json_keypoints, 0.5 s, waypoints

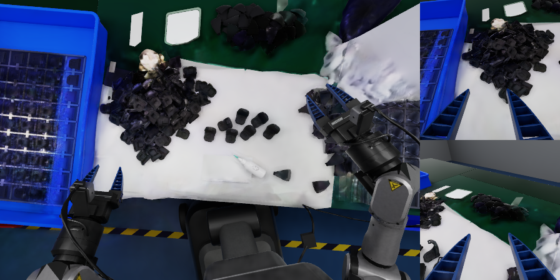R 427 -314 188, 90 28 -32, 31 -95 3, 60. L 339 318 168, 75 -21 -62, -30 -95 -4, 59. Camera 341 15 798, 4 0 -100, -21 -98 0
{"right": {"points": [318.7, -348.4, 227.1, 414.7, -276.5, 187.1, 439.3, -352.2, 189.5]}, "left": {"points": [249.1, 343.1, 243.1, 327.6, 280.1, 166.9, 351.3, 355.1, 169.9]}}

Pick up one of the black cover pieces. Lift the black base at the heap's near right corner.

{"right": {"points": [275.8, -331.0, 225.7, 340.1, -260.9, 143.7, 378.7, -322.8, 154.4]}, "left": {"points": [294.6, 290.4, 227.8, 333.5, 232.8, 123.5, 385.1, 279.7, 141.7]}}
